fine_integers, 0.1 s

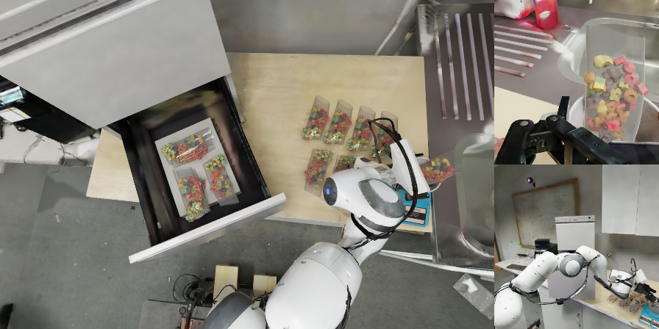R 626 -629 139, 25 -88 -42, -97 -26 -3, 88. Camera 438 -208 952, 24 12 -96, 3 -99 -11
62597,-62922,13880,17400,-13685,11491,8760

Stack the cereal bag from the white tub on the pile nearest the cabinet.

61705,-61944,14815,17111,-13605,11460,8720
